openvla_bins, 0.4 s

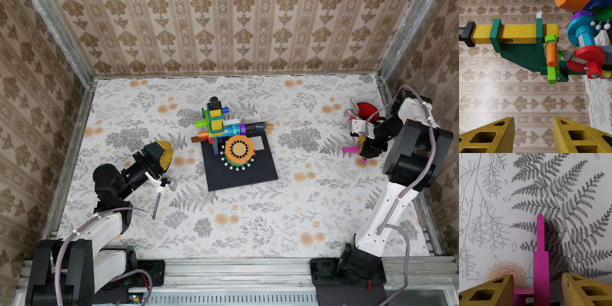R 432 -18 1064, -33 41 85, 21 -85 49, 35. L -168 -11 886, 70 -63 32, 4 49 87, 26. Camera 965, -2 -50 -87

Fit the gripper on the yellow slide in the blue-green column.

125 132 135 128 128 128 93 128 128 128 128 128 128 72
